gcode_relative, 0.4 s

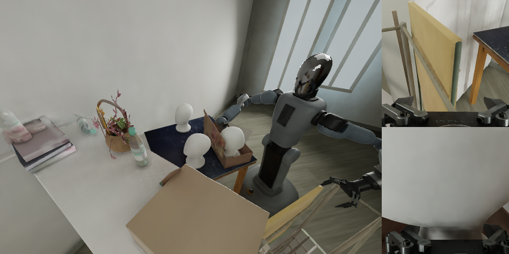R 385 -154 93, 26 90 -35, 96 -28 0, 92. L 300 446 292, 77 -32 -56, -38 -93 0, 103. Camera 1068 534 1010, -34 -73 -59, -91 42 0

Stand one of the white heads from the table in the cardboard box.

T1 G91 G1 X7.7 Y7.6 Z-24.5 A0.0 B0.0 C0.0 S51.3
